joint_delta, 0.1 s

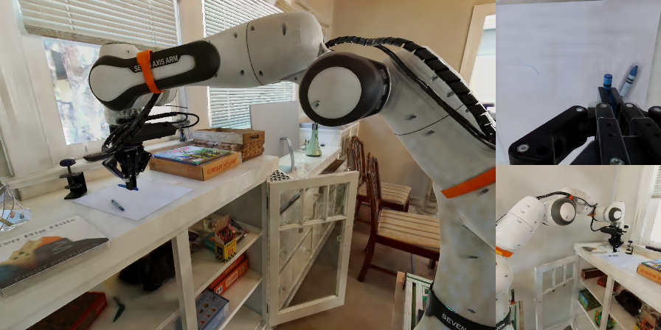R joints 22 39 -9 -60 4 106 7, 746 208 61, 12 2 -99, -10 99 0, 6. Camera 125 526 294, 56 -78 -29, -82 -57 -2

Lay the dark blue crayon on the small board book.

R502496500492498506502494
